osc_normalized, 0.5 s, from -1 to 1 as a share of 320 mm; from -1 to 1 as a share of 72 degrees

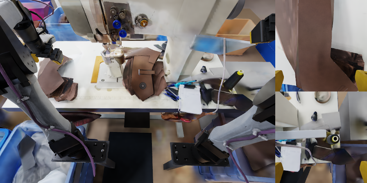R 274 -394 314, 50 0 -87, -1 -100 0, 93. L 359 433 140, 13 15 -98, 2 -99 -15, 87. Camera -84 -1 553, 56 2 -83, 3 -100 -1

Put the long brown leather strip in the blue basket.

[0.000, 0.000, 0.000, 0.000, 0.000, 0.000, -1.00, 0.004, 0.002, -0.009, 0.003, 0.001, -0.001, -0.85]
